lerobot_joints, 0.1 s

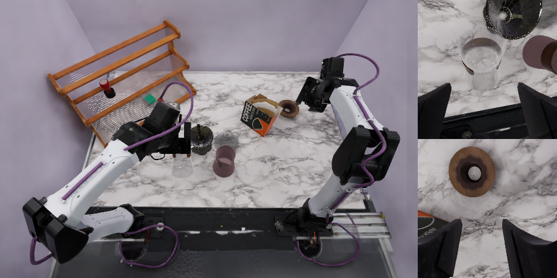R joints -8 103 89 -40 2 19, 444 -358 145, 56 -11 -82, -41 -90 -16, 56. L joints -35 69 65 -52 -7 -29, 237 150 180, 52 -20 -83, -12 -98 16, 89. Camera -112 44 852, 49 -1 -87, -1 -100 0
{"right_j1.pos": -7.9, "right_j2.pos": 103.4, "right_j3.pos": 89.1, "right_j4.pos": -40.4, "right_j5.pos": 2.1, "right_j6.pos": 18.7, "right_grip.pos": 63, "left_j1.pos": -35.0, "left_j2.pos": 68.9, "left_j3.pos": 64.8, "left_j4.pos": -52.5, "left_j5.pos": -7.4, "left_j6.pos": -28.8, "left_grip.pos": 99}

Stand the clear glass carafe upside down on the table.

{"right_j1.pos": -7.8, "right_j2.pos": 103.6, "right_j3.pos": 89.0, "right_j4.pos": -40.4, "right_j5.pos": 2.3, "right_j6.pos": 18.5, "right_grip.pos": 63, "left_j1.pos": -34.5, "left_j2.pos": 74.0, "left_j3.pos": 70.0, "left_j4.pos": -59.6, "left_j5.pos": -5.4, "left_j6.pos": -27.6, "left_grip.pos": 100}
